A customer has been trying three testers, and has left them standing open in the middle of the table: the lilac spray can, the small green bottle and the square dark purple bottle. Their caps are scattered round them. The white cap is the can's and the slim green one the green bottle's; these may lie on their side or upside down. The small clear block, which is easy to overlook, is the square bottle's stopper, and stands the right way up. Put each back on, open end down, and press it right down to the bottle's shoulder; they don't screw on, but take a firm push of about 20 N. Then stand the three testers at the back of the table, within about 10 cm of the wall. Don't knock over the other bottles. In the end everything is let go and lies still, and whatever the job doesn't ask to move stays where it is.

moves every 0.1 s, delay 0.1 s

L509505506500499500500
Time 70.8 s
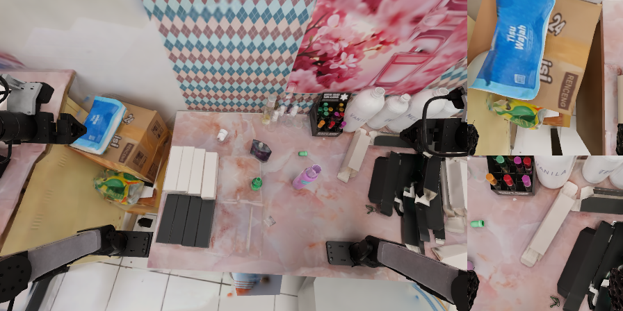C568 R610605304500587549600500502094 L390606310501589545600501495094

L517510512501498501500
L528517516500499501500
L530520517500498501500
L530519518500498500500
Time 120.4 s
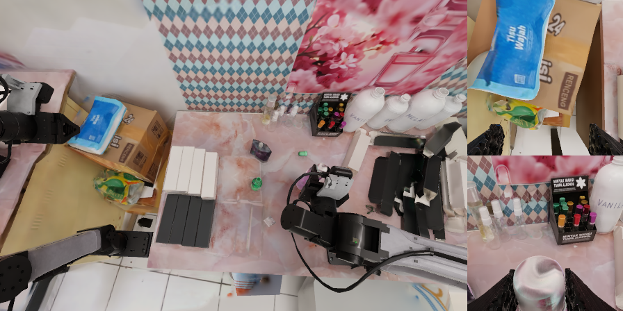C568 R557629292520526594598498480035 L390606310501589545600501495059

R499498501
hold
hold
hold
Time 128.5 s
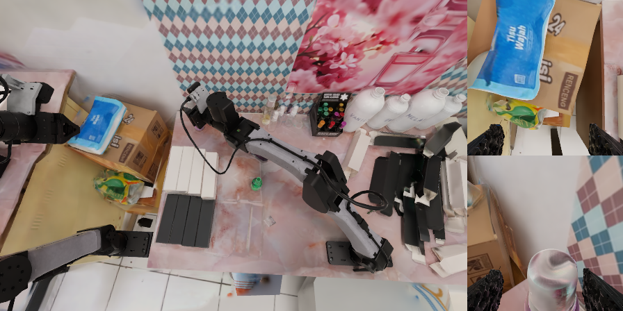C568 R457637355425524562564498577059 L390606310501589545600501495059

R506492497
R512484493501501501500
R523484484498501499500
R532470477498502499500
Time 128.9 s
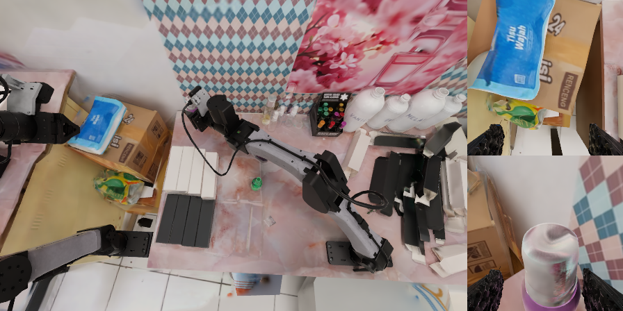C568 R460647352428534560564498577059 L390606310501589545600501495059

R528447480502502504500
R529440481502503504500
R531453479499503502500
R536474475495504497500
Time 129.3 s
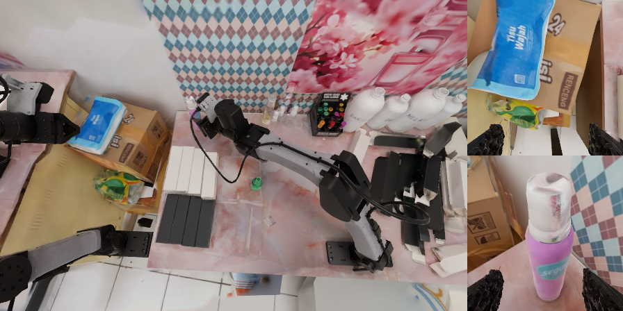C568 R468641345429538559564499577059 L390606310501589545600501495059

R529483481496504497500
R530485479495504496500
R533486476494504495500
R539486470493504494500
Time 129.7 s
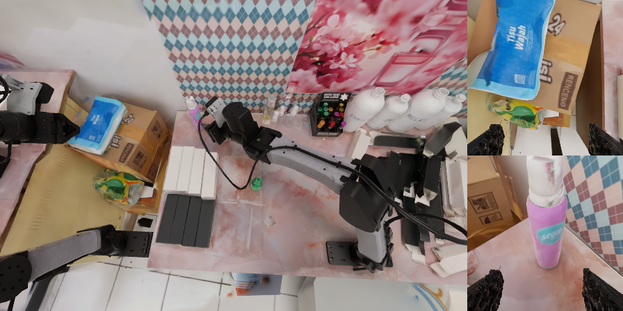C568 R476645338434549557565501576059 L390606310501589545600501495059

R530478478496504497500
R529478477496504497500
R531483474495505495500
R538490467492505492500
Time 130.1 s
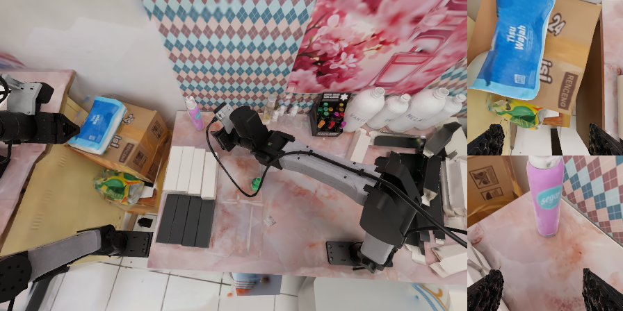C568 R484644331438557554566502575059 L390606310501589545600501495059

R530487474495504495500
R531486474495504495500
R533488472494505494500
R538492465492505492500
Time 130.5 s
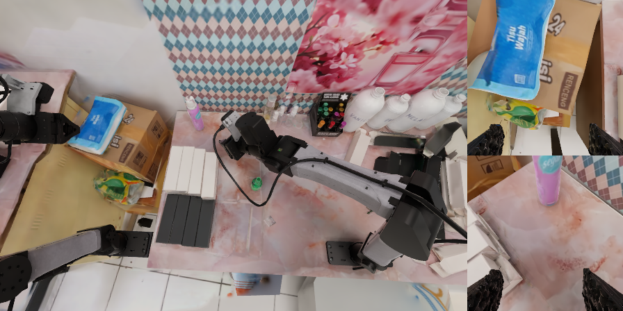C568 R492645322443566550568503573059 L390606310501589545600501495059

R530488474495505494500
R531489472494505494500
R533492470494505493500
R538496464492505491500
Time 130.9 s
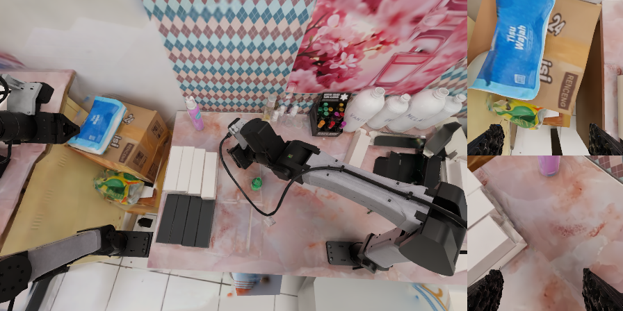C568 R499645314449573546569503572059 L390606310501589545600501495059

R539495460492505491500
R538495459492506491500
R538497460492506491500
R537500459491506491500
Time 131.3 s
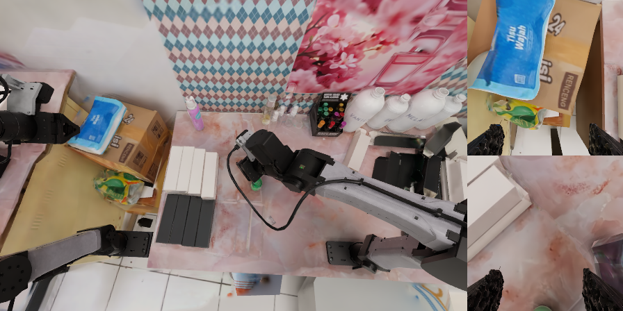C568 R506645301457581539571504570059 L390606310501589545600501495059

R537503459491506491500
R535503461492506491500
R534504460492506491500
R533505459492505491500
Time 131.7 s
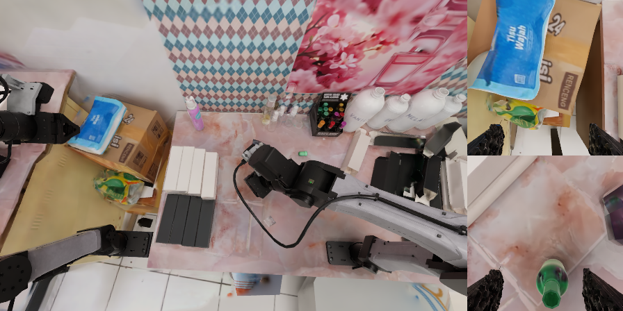C568 R512648289464588532573505569059 L390606310501589545600501495059

R533506461493505491500
R532508461493505491500
R532510461493506491500
R531511462493506491500
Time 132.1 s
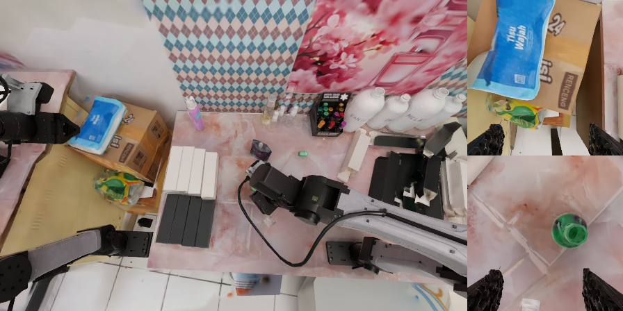C568 R517652276472593524574505568059 L390606310501589545600501495059

R530512463493506491500
R528512467494505491500
R526510471495505492500
R524508475496505494500
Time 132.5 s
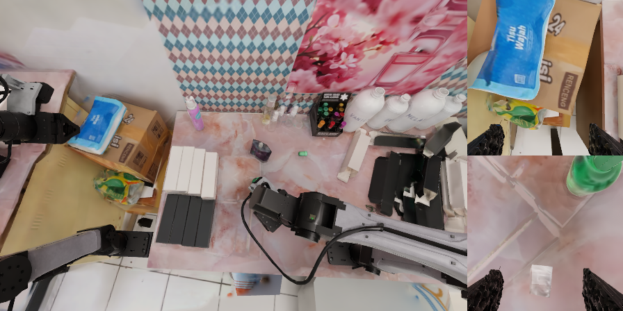C568 R521657265480596517575504566059 L390606310501589545600501495059

R521503483497504496500
R519502486498504496500
R517501488498503496500
R517501487498502496500
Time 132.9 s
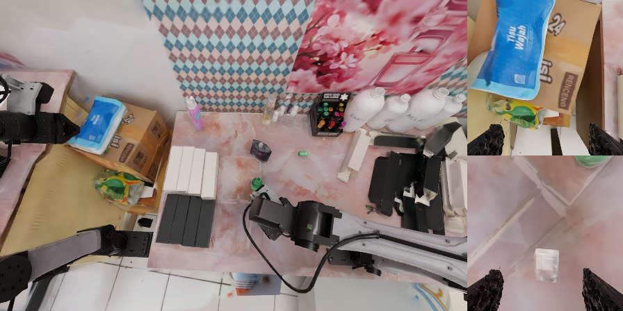C568 R523659261482597515576504564059 L390606310501589545600501495059

R518502488498502496500
R519503488498502496500
R518503488498501496500
R517502489498501496500
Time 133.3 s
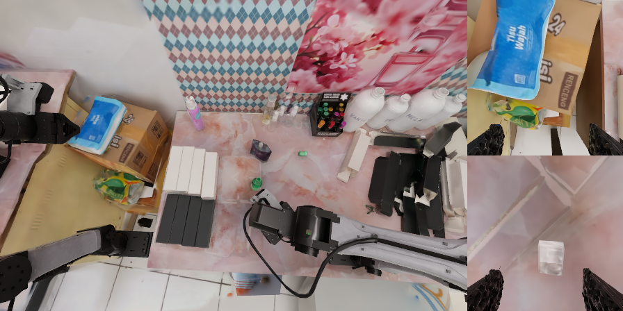C568 R524661258484598514577503564059 L390606310501589545600501495059

R516500490498501497500
R515499493498502497500
R515499494498501497500
R515498495498501497500
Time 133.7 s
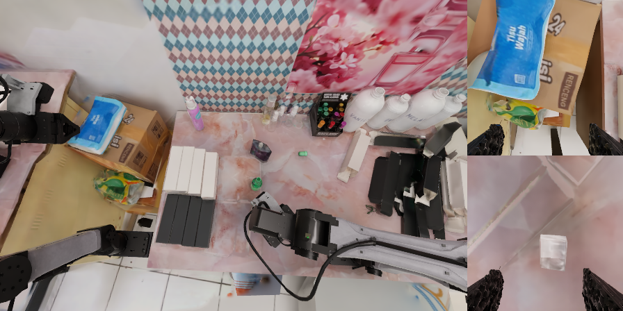C568 R524662257485598514577503564059 L390606310501589545600501495059

R515498495498501497500
R515498495499501497500
R515498495499501497500
R513497496
R508496497
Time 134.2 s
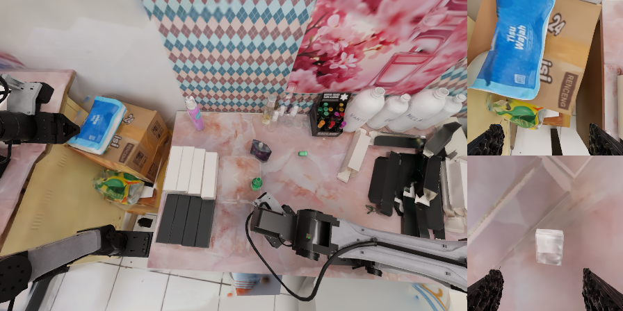C568 R527662256487598513577502564059 L390606310501589545600501495059

R504498499
R502500499
hold
hold
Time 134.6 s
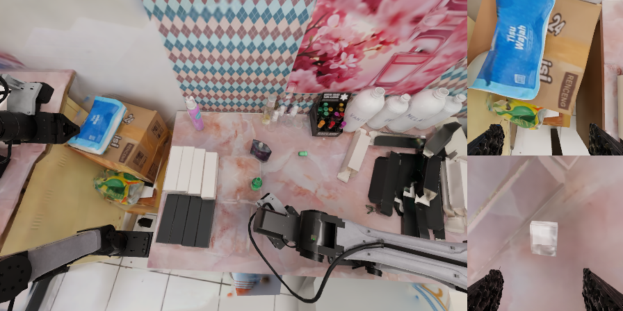C568 R528661256488598513577501563059 L390606310501589545600501495059

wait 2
R495508503500500502500
R491516506501501503500
R489524508501501503500
R486525509501501504500
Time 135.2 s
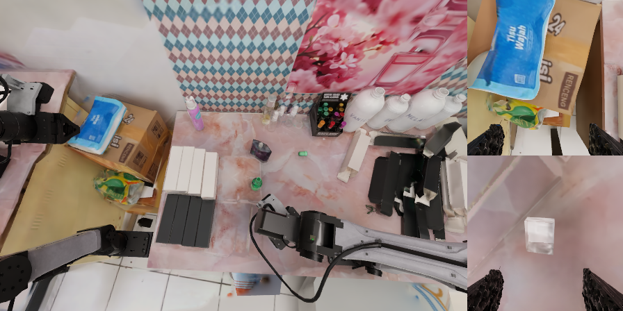C568 R529664255489599513577501563059 L390606310501589545600501495059

R486526510501501503500
R488519509
R488516509
R489515508
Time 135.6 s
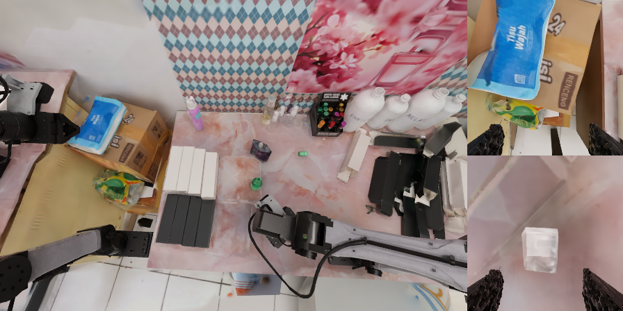C568 R528669256488598513578501563059 L390606310501589545600501495059

R491517508
R493517507
R493516507
R492516507
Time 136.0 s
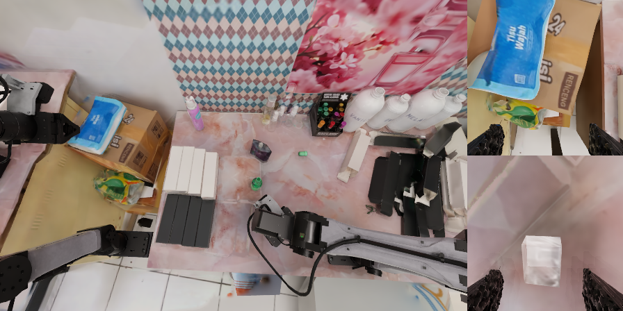C568 R527673257487598513578502563059 L390606310501589545600501495059

R495513506500501500500
R497511506500501499500
R497508505500501499486
R497508505500501499486
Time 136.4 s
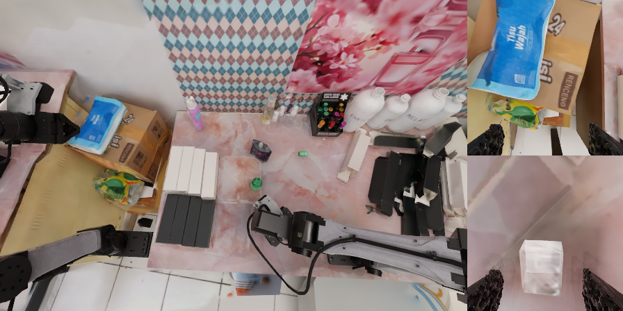C568 R527674257488598513578501563053 L390606310501589545600501495059

R497508505500501499492
R497508506
R497507506
R497507506
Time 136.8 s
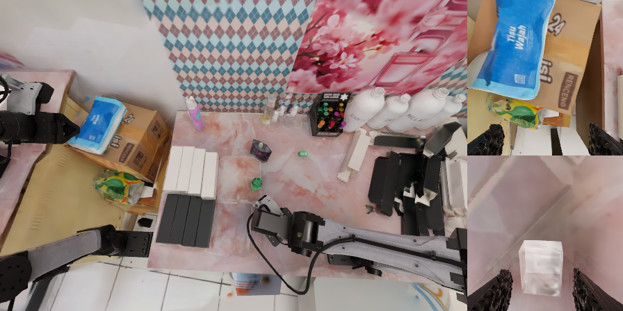C568 R528675257489598513578501563046 L390606310501589545600501495059

R496505505500500500484
R495502503500500501484
R495500502500499502492
R496499501
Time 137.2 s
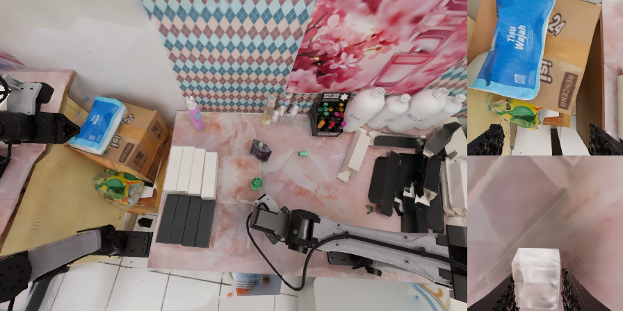C568 R527676258489599513579500562031 L390606310501589545600501495059

R497499501
hold
R499499500500499500469
R499499500500499500469
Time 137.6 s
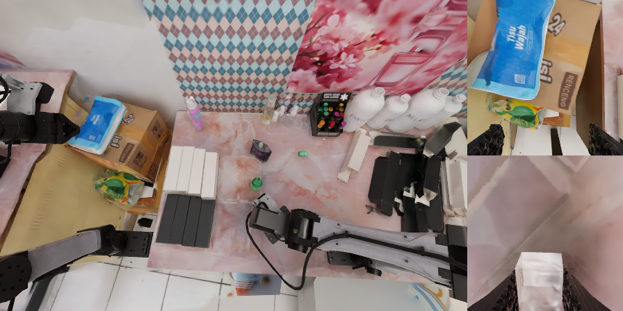C568 R527676258488598513579501562026 L390606310501589545600501495059

R500499500500500500475
R500499500500500500476
R500499500500500500476
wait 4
R507491502500496498490
R514482505499492496490
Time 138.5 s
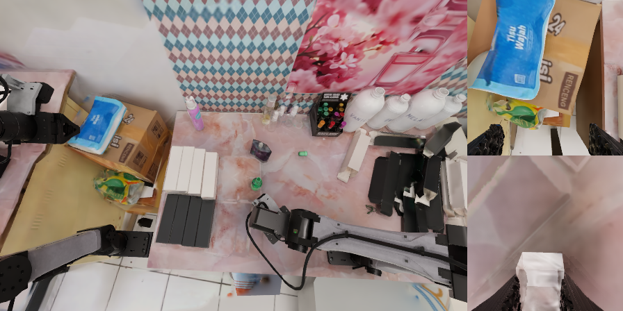C568 R527676258488599513578501563025 L390606310501589545600501495059

R521475515499489497490
R526470523499488498490
R528470525499487499490
R525472526499487499490
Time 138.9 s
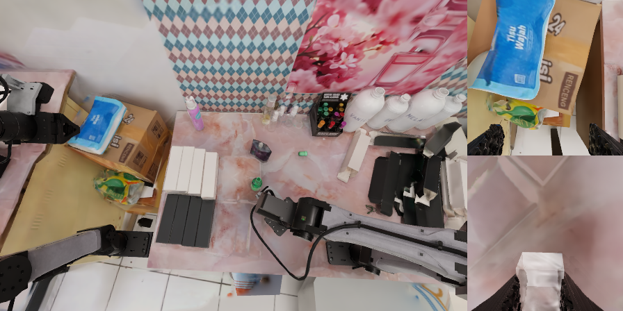C568 R533670266489599511574501568025 L390606310501589545600501495059

R522473526499487499490
R519473526499487499490
R515472528499488499490
R512471528499488500490
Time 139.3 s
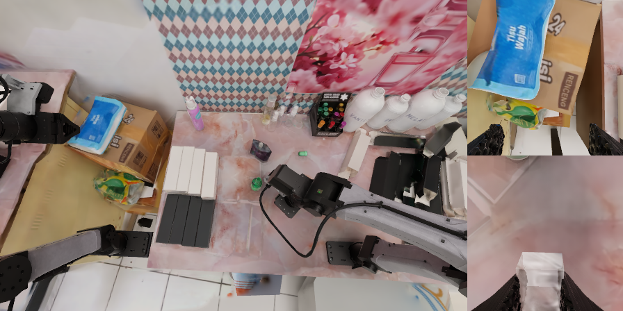C568 R538663278488599511568500573025 L390606310501589545600501495059

R510473528498488499490
R507478528497489498490
R504483527496489497490
R502484526496490497490
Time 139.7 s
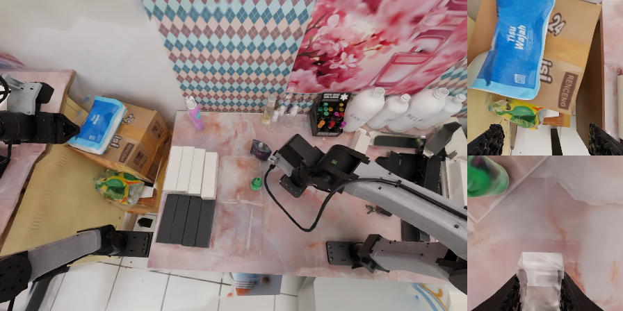C568 R539653292486598512563500578025 L390606310501589545600501495059

R497483525495490497490
R493482525495490497490
R491484523495491497490
R489486521495492497490
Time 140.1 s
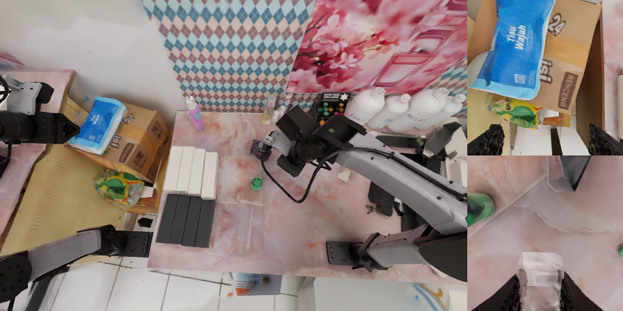C568 R535646304485598511557500582025 L390606310501589545600501495059

R487488518494493497490
R486490515494493497490
R490494508494494497490
R493497504495496498490
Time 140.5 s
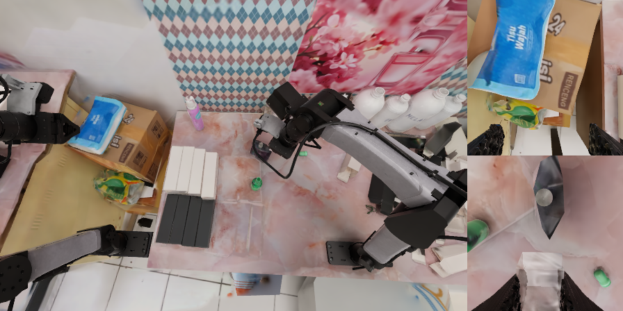C568 R529641314485598510552499585025 L390606310501589545600501495059

R494498501496497499490
R493499502497498499490
R493500502497499499490
R494502501497499499490
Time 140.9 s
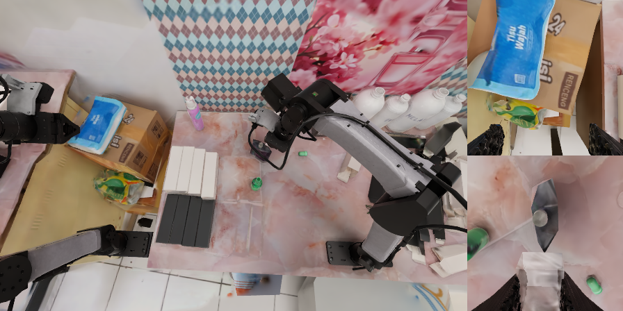C568 R526639317484598510550499586025 L390606310501589545600501495059

R495503500497499499490
R496503499497499499490
R495502500
R494502500498499500490
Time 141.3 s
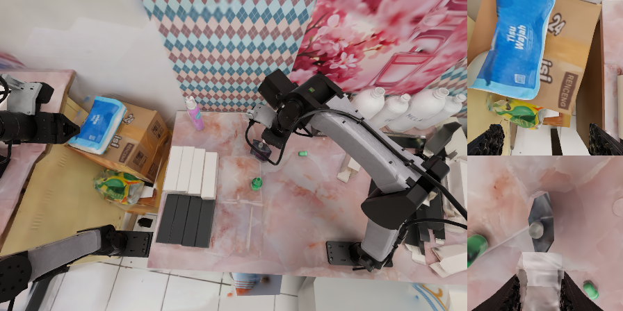C568 R525639319483598511550499586025 L390606310501589545600501495059

R496503498
R498504495497499499490
R498504495497499499490
R498504495497499499490
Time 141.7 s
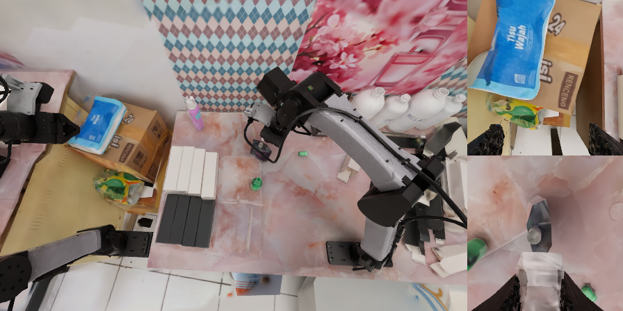C568 R524638320483598511550499586025 L390606310501589545600501495059

R499505494497499499490
R499505494497499499490
R499505495497499499490
R499505496
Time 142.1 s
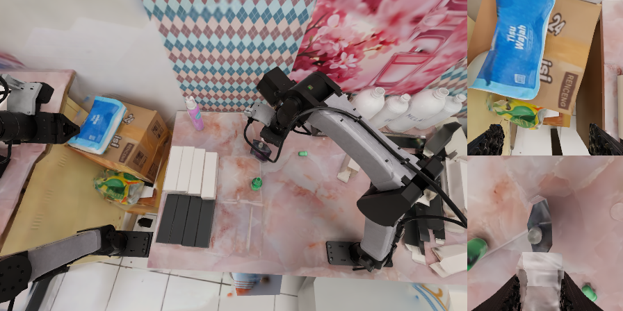C568 R524639319483598510550499587025 L390606310501589545600501495059

R499503497
hold
R500498500
R500498500
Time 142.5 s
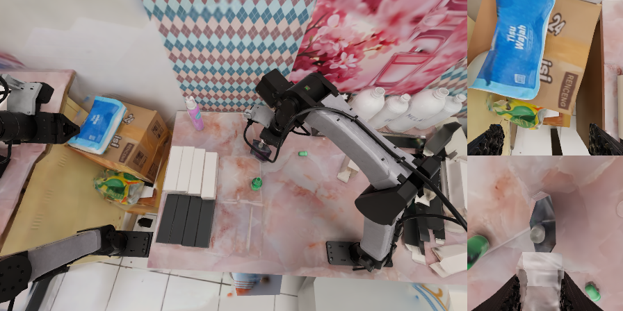C568 R524640319484598508550501587025 L390606310501589545600501495059

R500498500
R500498500
R500498500
R500498500
R500498500
R500498500
hold
R494502504501502501490
R489506507501503502490
R487510509501503502490
R487516508500503501490
R489519507500503501490
R491518507501503501490
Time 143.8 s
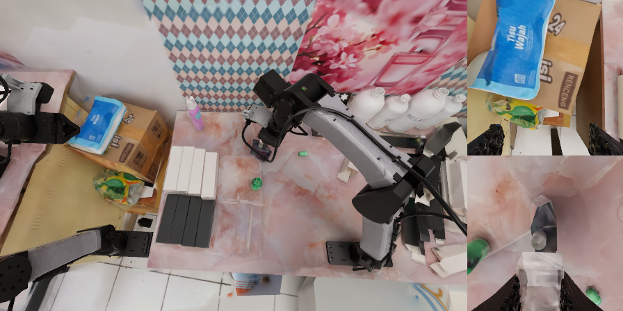C568 R522642320484598508550501587025 L390606310501589545600501495059

R493519506501503501490
R495521504
R496520504
R496516504501503501490
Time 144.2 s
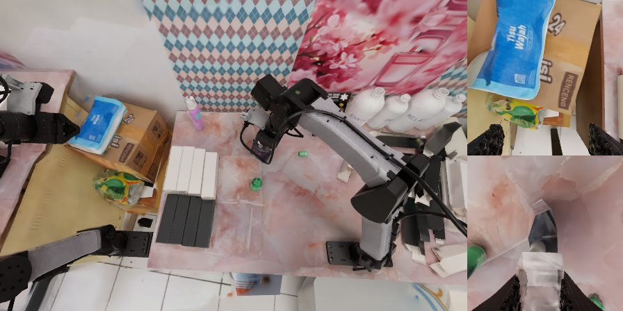C568 R522647320485599508550501587025 L390606310501589545600501495059

R496511504501503502490
R495509504502502502490
R496510503502502502490
R497510502501502502490
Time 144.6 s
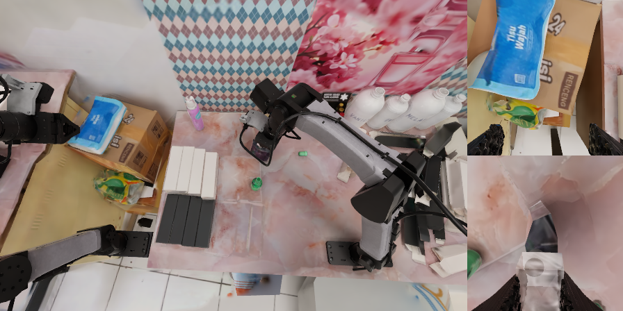C568 R521650321485598508550501587025 L390606310501589545600501495059

R498506500501502501490
R501503498500502500490
R501503498
R500503498
R501503498
R501503498
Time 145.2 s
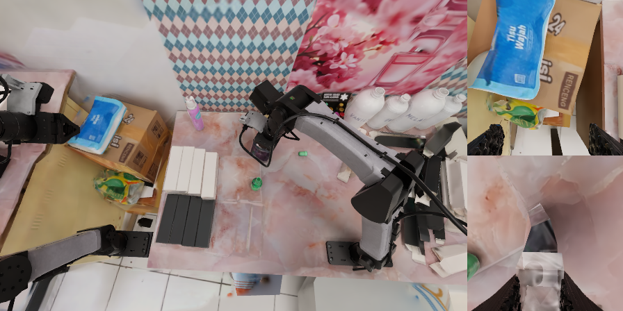C568 R521651321484598508550501587025 L390606310501589545600501495059

R500503498
R500503498
R500503498
R500503498
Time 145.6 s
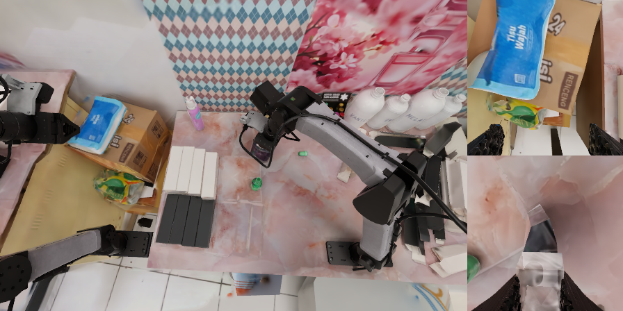C568 R521651321483598509552501586025 L390606310501589545600501495059

R501503498
R501503499
R501503499
R501503499
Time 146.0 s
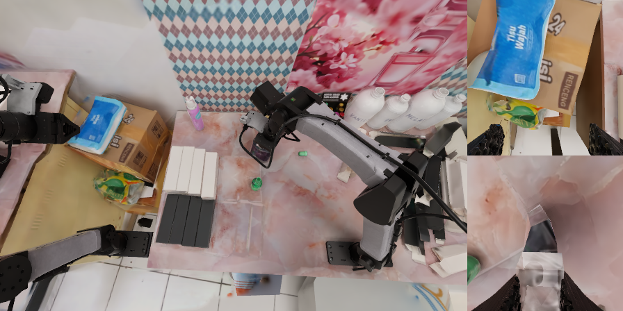C568 R521651321484598509552501586025 L390606310501589545600501495059

R501503499
R501503499
R500503499
R500503500
R500502500
R500502500
R500502500
hold
R500502500
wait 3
R505513494495500496490
R511525489492500492490
R516536483488500488490
R521547478484500485490
R521546478484500485490
R520545478484500486490
R521543477484500486490
R523545475483500485490
R523545475483500485490
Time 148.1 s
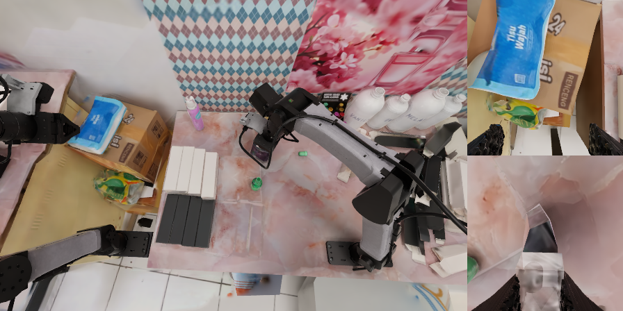C568 R521652321484598509552501586025 L390606310501589545600501495059

R523544475483500485490
R524547473482500484490
R526551472481500483490
R526550472481500483490
R526550472481500483490
R526550472481500483490
R526550472481500483490
R519537479486500488490
R512524486491500492490
R505511493496500497490
R498499500501500502490
hold
R500502499
R501502499
R501502498
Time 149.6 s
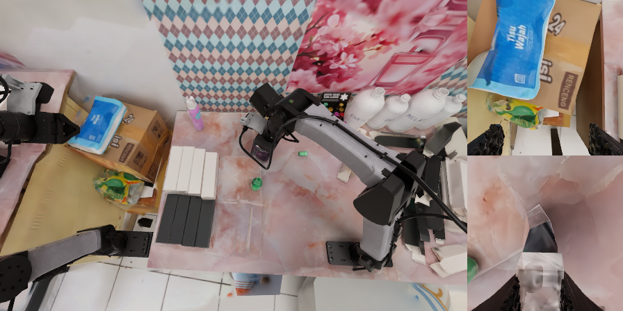C568 R521652321484598509552501586025 L390606310501589545600501495059

R501502498
R501502498
R501502498
R501502498
R501502498
R501502498
R501502498
R501502498
R501502498
R501502498499500499526
R501502498499500499526
R501502499499500500522
R500497502
R501494504
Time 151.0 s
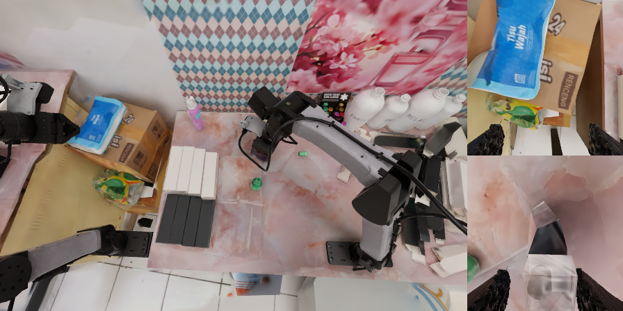C568 R521655319486599507551501586049 L390606310501589545600501495059

R500493504
R493488510506500508500
R486484514510500513500
R487484514510500513500
R488475514514500519500
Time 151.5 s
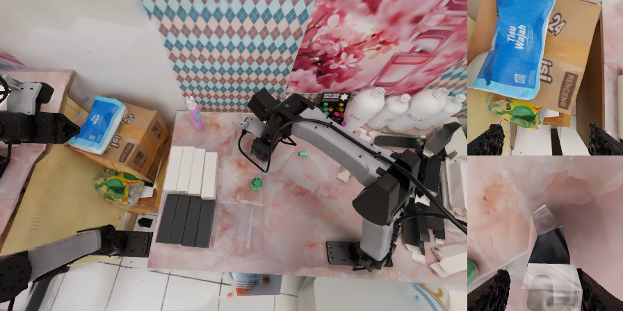C568 R520658319483598507551502586049 L390606310501589545600501495059

R488468515518500524500
R490465515521500529500
R487462519523500532500
R484461522525499533500
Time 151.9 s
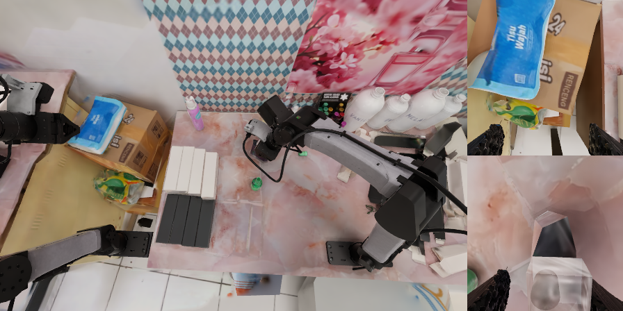C568 R521657318467593517551503586049 L390606310501589545600501495059

R482461523525499533500
R482461522525499533500
R484459520525500533500
R486459518523500530500
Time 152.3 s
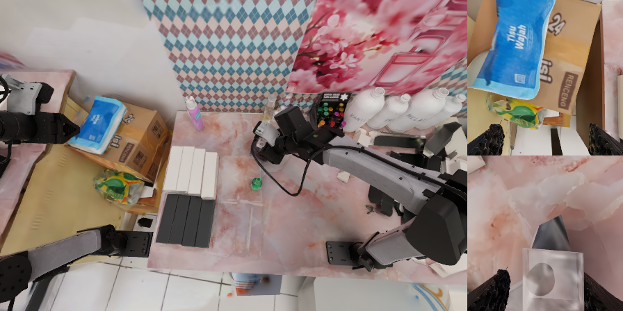C568 R521658319448580529551502586049 L390606310501589545600501495059

R488459517520500526500
R488460516516500520500
R491463513512500514500
R494468510509500510500
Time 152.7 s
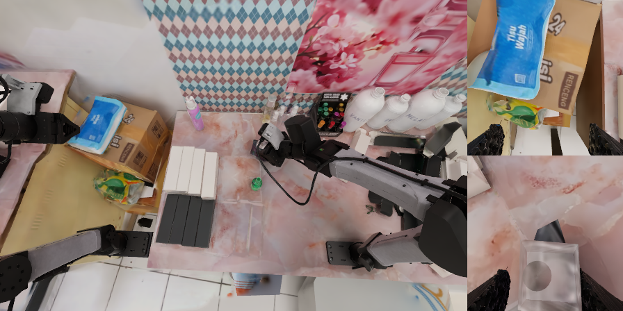C568 R520658320438570535551502586049 L390606310501589545600501495059

R498472507507501507500
R500475506506501505500
R500475506506501505490
R500475506506501505490
